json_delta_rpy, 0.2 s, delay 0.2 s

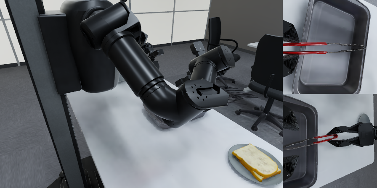R 403 -103 218, 2 75 -67, 100 -1 1, 50. L 385 80 118, 9 -55 -83, -99 -17 0, 22. Camera -149 -746 624, 39 78 -49, 89 -45 0

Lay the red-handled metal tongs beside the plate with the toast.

{"right": {"position": {"x": -1.4, "y": 5.0, "z": -5.2}}, "left": {"position": {"x": -0.2, "y": -9.7, "z": -0.4}, "rotation": {"roll": 0.2, "pitch": 0.3, "yaw": -2.1}, "grip": 0.00}}
